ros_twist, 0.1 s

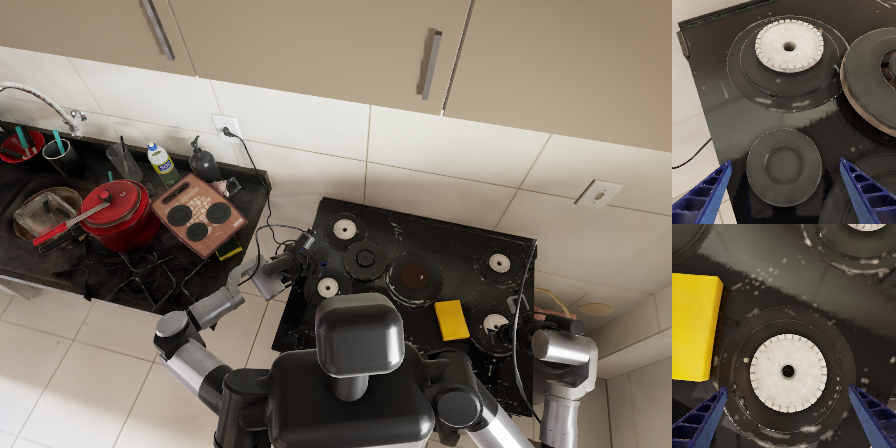R 179 -483 59, 52 7 -85, 13 -99 0, 95. L 495 48 19, 55 -55 -63, -71 -70 0, 87. Camera -141 22 1251, 52 -4 -85, -10 -99 -2

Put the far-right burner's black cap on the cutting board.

right_twist: {linear: {x: 0.000, y: 0.000, z: 0.000}, angular: {x: 0.00, y: 0.00, z: 0.00}}
right_gripper: {position: 0.096}
left_twist: {linear: {x: -0.003, y: -0.004, z: -0.064}, angular: {x: 0.00, y: 0.00, z: 0.00}}
left_gripper: {position: 0.086}
